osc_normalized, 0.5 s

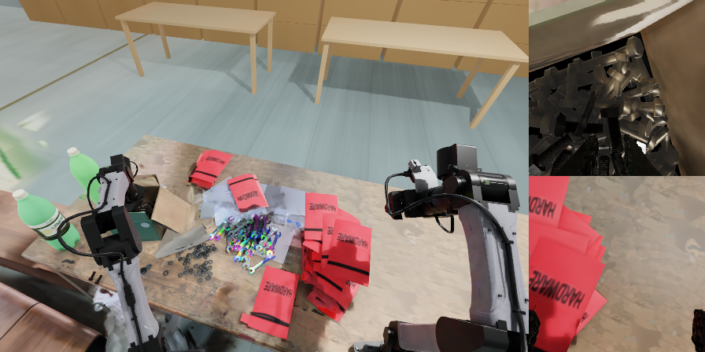R 274 -347 323, 50 2 -87, 1 -100 -1, 94. L 504 511 82, 24 19 -95, 93 -33 16, 19. Camera -123 46 867, 70 -3 -71, -5 -100 0

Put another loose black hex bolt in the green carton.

[0.000, 0.000, 0.000, 0.000, 0.000, 0.000, -1.00, 0.004, 0.006, 0.085, 0.026, -0.013, -0.045, 0.57]
